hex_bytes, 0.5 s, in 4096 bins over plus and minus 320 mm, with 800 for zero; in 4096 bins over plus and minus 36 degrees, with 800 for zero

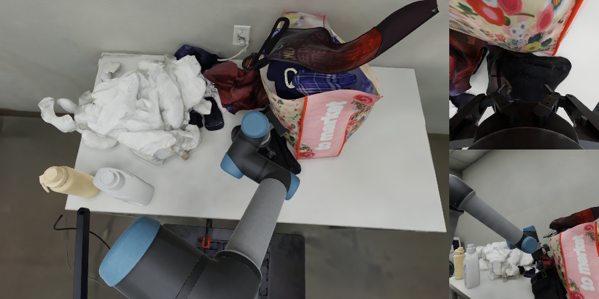R 146 924 312, 22 97 14, 53 0 -85, 85. Camera 1046, 0 96 29, 100 0 0

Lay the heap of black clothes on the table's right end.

7FF8008337FE80280B82D
